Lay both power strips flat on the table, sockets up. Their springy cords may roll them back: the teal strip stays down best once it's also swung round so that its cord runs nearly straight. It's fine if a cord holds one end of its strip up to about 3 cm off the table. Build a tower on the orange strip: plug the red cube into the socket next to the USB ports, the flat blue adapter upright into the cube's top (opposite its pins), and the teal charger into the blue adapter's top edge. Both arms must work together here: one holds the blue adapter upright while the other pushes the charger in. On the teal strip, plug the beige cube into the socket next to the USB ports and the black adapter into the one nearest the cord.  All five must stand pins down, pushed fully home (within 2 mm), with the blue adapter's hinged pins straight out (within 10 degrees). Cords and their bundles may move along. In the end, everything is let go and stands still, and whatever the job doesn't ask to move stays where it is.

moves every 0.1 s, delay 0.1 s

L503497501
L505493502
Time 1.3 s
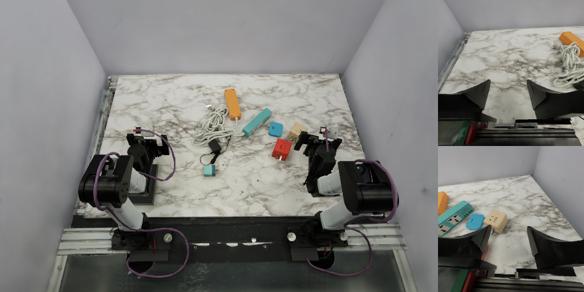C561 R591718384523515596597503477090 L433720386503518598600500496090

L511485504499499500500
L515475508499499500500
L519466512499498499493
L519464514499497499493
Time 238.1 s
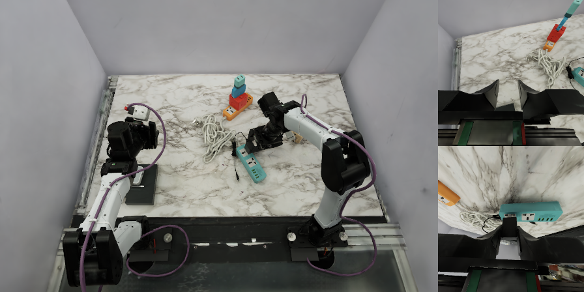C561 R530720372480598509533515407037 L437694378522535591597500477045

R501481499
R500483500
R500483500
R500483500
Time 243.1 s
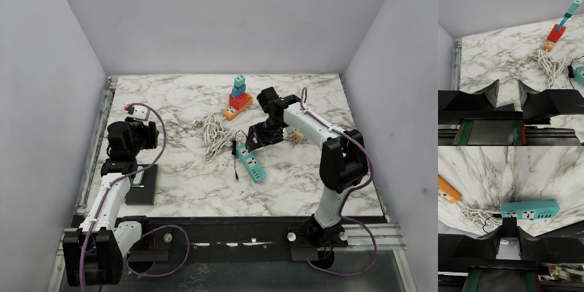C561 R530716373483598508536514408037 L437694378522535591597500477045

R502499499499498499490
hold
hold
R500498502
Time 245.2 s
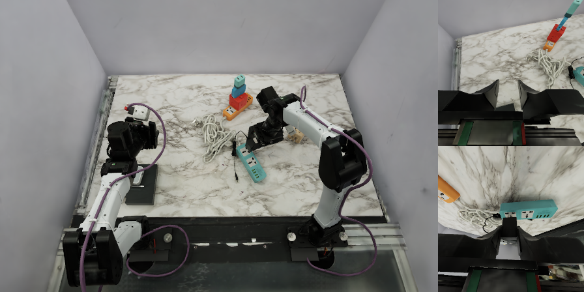C561 R530716373484598506538512408037 L437694378522535591597500477045

R500503501
R500506501
R500508501
R500510501
R500512502
R500512501
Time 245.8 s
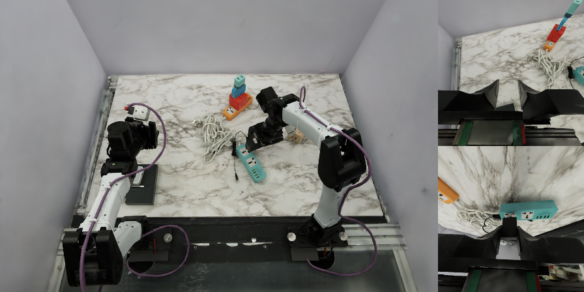C561 R530717374484598506538512408037 L437694378522535591597500477045

R501512500
R501511498
R502510498
R502509497
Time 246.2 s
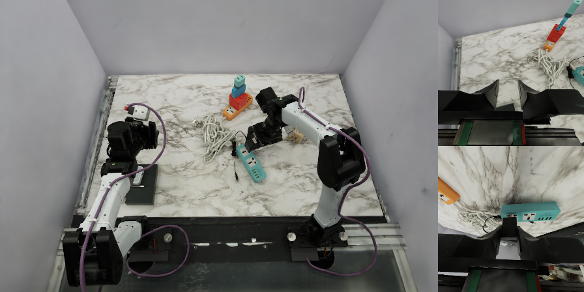C561 R530718374484598507538513408037 L437694378522535591597500477045

R502509497
R502508497
R502508497
R502507497
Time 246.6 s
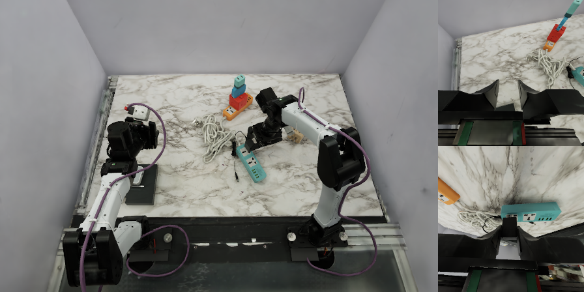C561 R530719374484598507538513408037 L437694378522535591597500477045

R502505498
R501503499
hold
hold
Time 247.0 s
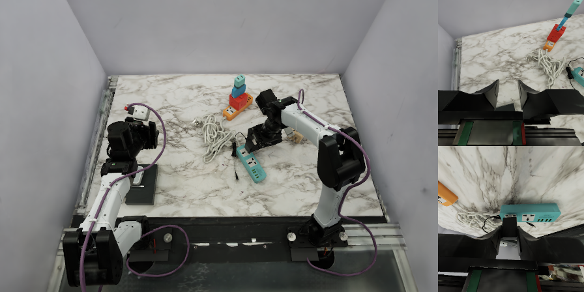C561 R530720374484598507538512408037 L437694378522535591597500477045

hold
R501497498
R501494497
R502490497
R502487496
R501484496
R501480496
R501480498
R501481498
R500482498
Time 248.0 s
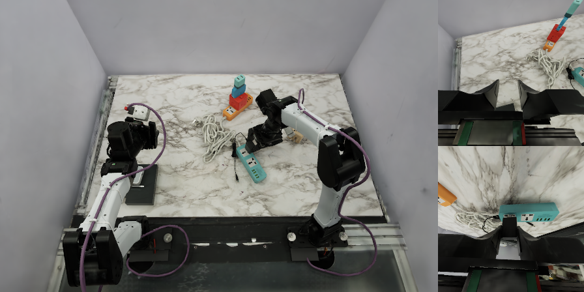C561 R530719373484599505538511408037 L437694378522535591597500477045

R500482500
R499482501
R499482502
R499483502
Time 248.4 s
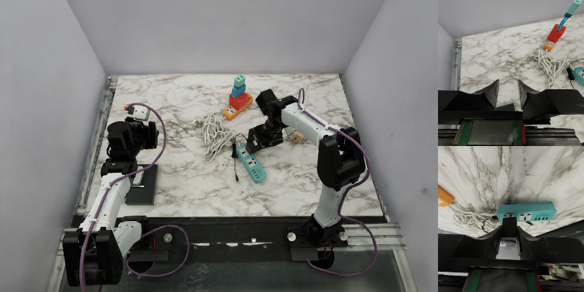C561 R531719372485599504538509408037 L437694378522535591597500477045

R499486502
R499490502
R499496502
R499500502
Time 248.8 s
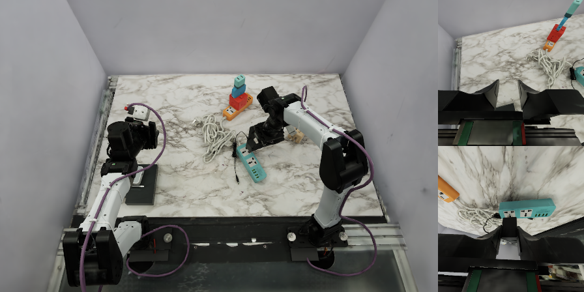C561 R530715372484598506538512408037 L437694378522535591597500477045

R499502501
R499502501
R499502501
R499502501
R499502501
R499502500
R500502500
R500502500
R500502500
R500503500
R499503501
R499503501500502500490
R499504502
R499504502
R499505503501503500490
R499505503501503500490
R499505503
R499505501
